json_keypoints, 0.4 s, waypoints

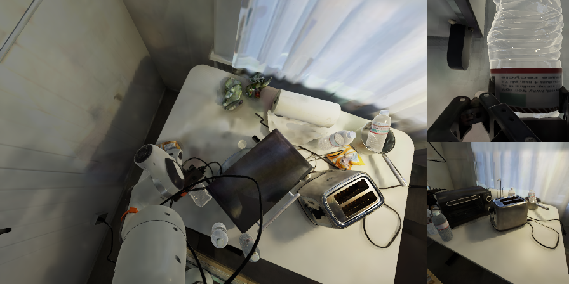R 364 215 29, -10 -41 -91, -93 36 -6, 62. Camera 415 122 898, 19 10 -98, 43 -90 -1
{"arm": {"points": [375.8, 264.0, 137.5, 401.6, 200.1, 31.1, 325.4, 229.2, 26.5]}}

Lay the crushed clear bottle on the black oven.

{"arm": {"points": [365.1, 268.9, 318.4, 368.5, 212.2, 210.7, 330.8, 228.4, 208.8]}}
